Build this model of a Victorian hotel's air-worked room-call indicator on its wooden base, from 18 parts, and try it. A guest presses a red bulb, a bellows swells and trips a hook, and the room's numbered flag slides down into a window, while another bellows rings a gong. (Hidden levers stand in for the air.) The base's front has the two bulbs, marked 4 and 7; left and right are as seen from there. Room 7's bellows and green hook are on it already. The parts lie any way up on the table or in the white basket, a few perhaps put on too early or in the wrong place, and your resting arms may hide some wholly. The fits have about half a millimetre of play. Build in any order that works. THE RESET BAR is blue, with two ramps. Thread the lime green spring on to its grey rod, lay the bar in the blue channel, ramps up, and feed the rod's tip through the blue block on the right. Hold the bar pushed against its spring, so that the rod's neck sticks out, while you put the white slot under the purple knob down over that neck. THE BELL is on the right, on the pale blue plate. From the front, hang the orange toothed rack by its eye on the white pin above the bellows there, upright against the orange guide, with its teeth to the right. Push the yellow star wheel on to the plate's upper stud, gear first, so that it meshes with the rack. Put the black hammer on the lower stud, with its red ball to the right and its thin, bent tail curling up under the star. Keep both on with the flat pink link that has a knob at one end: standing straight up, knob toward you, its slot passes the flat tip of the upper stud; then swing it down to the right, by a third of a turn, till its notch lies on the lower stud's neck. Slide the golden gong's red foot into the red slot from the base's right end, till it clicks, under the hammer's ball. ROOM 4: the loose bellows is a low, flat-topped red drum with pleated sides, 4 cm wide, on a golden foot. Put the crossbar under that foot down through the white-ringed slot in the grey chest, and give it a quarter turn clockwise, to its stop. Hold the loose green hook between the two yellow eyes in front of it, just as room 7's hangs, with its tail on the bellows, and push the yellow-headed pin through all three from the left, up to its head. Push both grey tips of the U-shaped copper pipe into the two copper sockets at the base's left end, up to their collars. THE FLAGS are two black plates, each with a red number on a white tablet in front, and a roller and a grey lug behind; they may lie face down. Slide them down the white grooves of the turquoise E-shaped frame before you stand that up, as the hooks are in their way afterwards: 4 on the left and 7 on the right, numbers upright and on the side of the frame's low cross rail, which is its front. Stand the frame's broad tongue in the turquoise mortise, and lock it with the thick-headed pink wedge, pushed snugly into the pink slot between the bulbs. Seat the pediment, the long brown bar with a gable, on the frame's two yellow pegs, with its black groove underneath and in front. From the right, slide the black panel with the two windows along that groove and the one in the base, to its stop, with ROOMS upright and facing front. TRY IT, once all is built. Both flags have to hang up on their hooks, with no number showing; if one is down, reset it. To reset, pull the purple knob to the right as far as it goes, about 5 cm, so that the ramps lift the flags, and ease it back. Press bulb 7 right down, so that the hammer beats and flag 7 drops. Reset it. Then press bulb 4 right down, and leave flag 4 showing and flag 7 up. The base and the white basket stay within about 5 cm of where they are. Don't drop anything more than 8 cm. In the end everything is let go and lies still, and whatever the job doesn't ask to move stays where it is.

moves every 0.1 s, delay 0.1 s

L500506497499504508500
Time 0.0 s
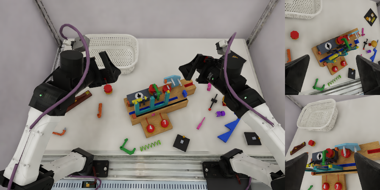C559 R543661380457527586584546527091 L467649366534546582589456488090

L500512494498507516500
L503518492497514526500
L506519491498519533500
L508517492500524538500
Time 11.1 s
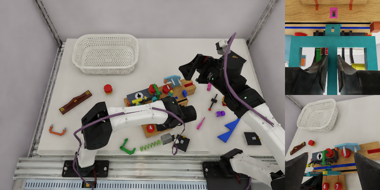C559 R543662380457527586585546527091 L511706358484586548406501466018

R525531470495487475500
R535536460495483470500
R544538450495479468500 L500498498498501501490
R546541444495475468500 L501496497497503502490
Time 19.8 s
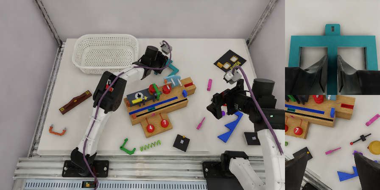C559 R570683354453557567584505554091 L528734440560551562571501430018

L501497500
L501497500
L501497500
L501497500
L501497500500500499520
L501497500500500499520
L501497500500500499518
L500497500
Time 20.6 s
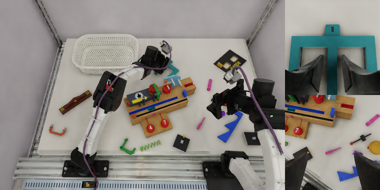C559 R570683354453557567584505554091 L528734439561551561571501429037

L500497501
L500498501
L500498501
L500498501
L500498500
L502495500500500500500
L505493500499500501500
L507486502498500502500
L508482503497500502500
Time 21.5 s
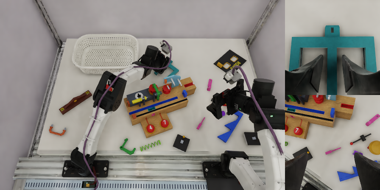C559 R570683354453557567584505554091 L529731440561550562571501429037

L503479505495498503500
L498484504492497505500
L478487494487494508500
L458488485482491511500
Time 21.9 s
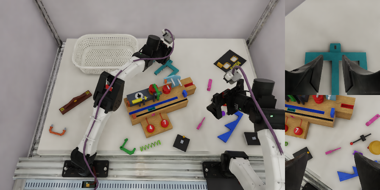C559 R570683354453557567584505554091 L532716445562546564571501430037

L438489472477488513510
L422471469477485513510
L416450465481484511515
L416443460483483510508
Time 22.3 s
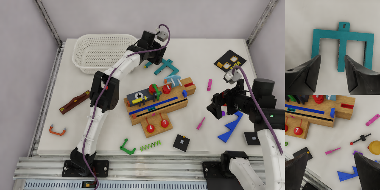C559 R570683354453557567584505554091 L513715439548566557579496438049

L418453452481483511514
L420472444477483512508
L420492438472482514514
L419501436470481514509
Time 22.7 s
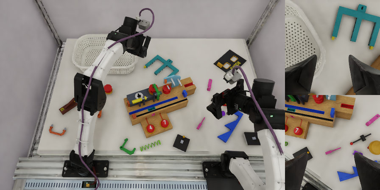C559 R570683354453557567584505554091 L490699430535576555588494453064

L420507434471480514508
L422507434472479514500
L429519439475480513500
L436530445477481512500
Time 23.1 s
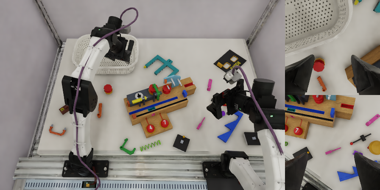C559 R570683354453557567584505554091 L468700417517589542596494472071

L450549453480486510500
L463558461483489508500
L478552469487494507500
L487541478492496505500
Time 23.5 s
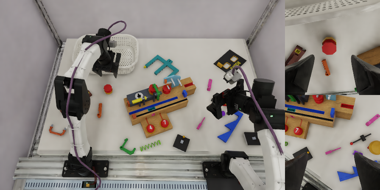C559 R570683354453557567584505554091 L455717405507597523599497485071

L493520487497498504500
L495509491499499503500
L496500493499499503500
L495498492499499503500
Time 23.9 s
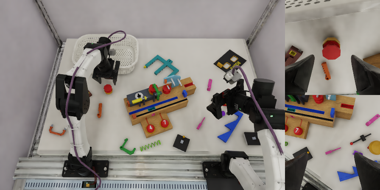C559 R570683354453557567584505554091 L454722404506597522599497486071

L495498490498499503500
L495498489497500503500
L496498489497500503500
L496499490497500502500
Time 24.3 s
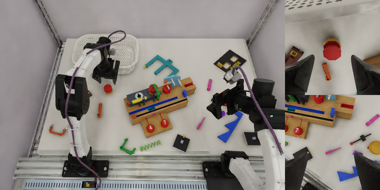C559 R570683354453557567584505554091 L454722404505597523599499487071

L497500491497500502500
L498501493
L500502496
L500501498
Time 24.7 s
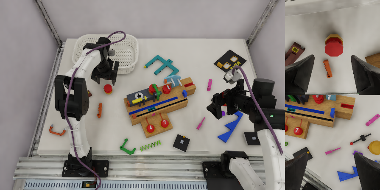C559 R570683354453557567584505554091 L453722402503598521599500487071

hold
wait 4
L503509504501500499500
L505517507503500499500
L505523507
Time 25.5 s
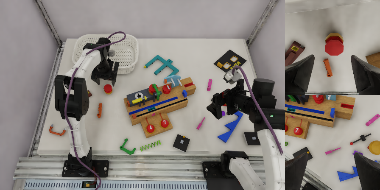C559 R570683354453557567584505554091 L452723401502598520599500487071

L506524509503500499500
L506520510503500500500
L506519510502500500500
L505517508
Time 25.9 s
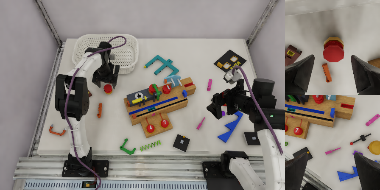C559 R570683354453557567584505554091 L453728401503598521599500487071

L503515506
L502514505
L502514504
L502514504
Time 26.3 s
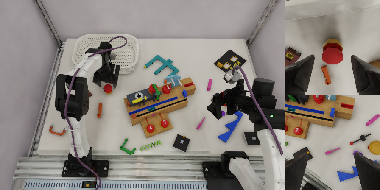C559 R570683354453557567584505554091 L453728402503597522599500487071

L502514504
L502513503
L502509502499500500460
L502503501500500500460
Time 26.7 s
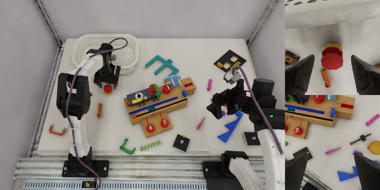C559 R570683354453557567584505554091 L454732402502598521599500487061

L501499501501500500465
L500499500501500500487
L500499500501500499487
L500499500501500499487
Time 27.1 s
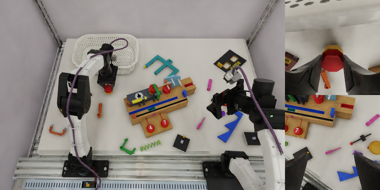C559 R570683354453557567584505554091 L454732402502598521599501487039

L500499500
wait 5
L500496500500500499490
L500493499
L500488497498500499490
L500484495
L504473490495498496490
L508461486494497492490
L518457473490493482490
L526460457486490474490
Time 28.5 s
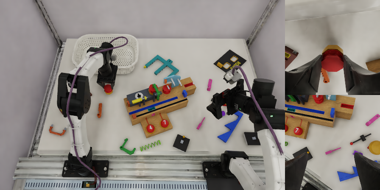C559 R570683354453557567584505554091 L456727400506598517599496489039

L531464436479486468490
L533465422475484465490
L535462416471482464490
L537459416469480464490
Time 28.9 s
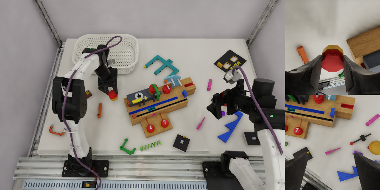C559 R570683354453557567584505554091 L463722382531595499595470506039

L538452421469479465490
L538447425468478465490
L533446433470480468490
L529447441472481471490
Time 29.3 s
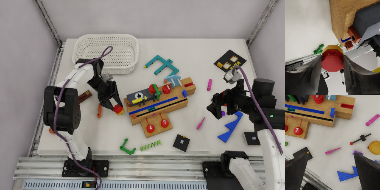C559 R570683354453557567584505554091 L472714359557580482580451535039

L522456453477485477490
L517463462481488481490
L511470476487491486490
L508476486491494490490
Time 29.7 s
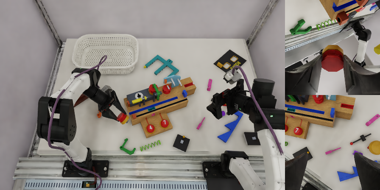C559 R570683354453557567584505554091 L476708347570568477568448551039

L505479493494495492490
L504481494495497493490
L503482494496497493490
L503482494496497494490
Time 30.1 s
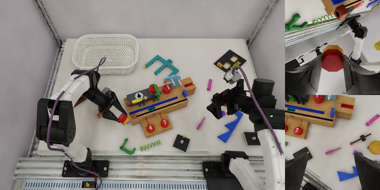C559 R570683354453557567584505554091 L477706347571566476566448554039

L502484494497498495490
L502488495497499496490
L501493497498499497490
L501497500
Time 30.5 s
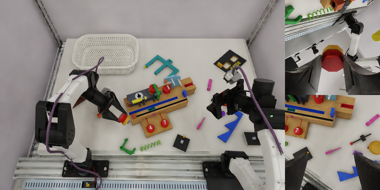C559 R570683354453557567584505554091 L477702345575562476562447557039

hold
hold
L500502501
L500502501
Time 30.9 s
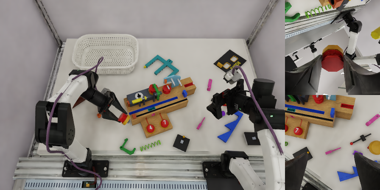C559 R570683354453557567584505554091 L478702345576561476561446558039

L500502501
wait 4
L499501501
L499501501
hold
hold
R489496504502499506500 L501491499499501501490
R478492509505498512500 L502480497498502500490
R459489511507494521500 L508467504506504496490
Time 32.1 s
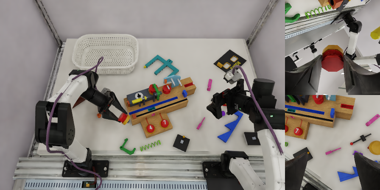C559 R569683355452556568584507553091 L478701346576561476561446558039

R444486511508489527500 L514457511515507492490
R430482506506482534492 L525459513524512486490
R422479503505477538492 L534463513530516482490
R423479494501472540487 L539471512533519478490
